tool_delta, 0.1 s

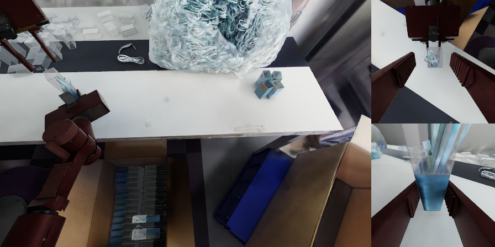R -392 433 305, -56 31 77, 81 0 59, 29. L -402 302 326, 28 86 -42, -83 0 -56, 53. Camera 1169, 0 91 42, 100 0 0

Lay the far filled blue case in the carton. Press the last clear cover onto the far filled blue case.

R503493472507500498471 L489506458501501500500
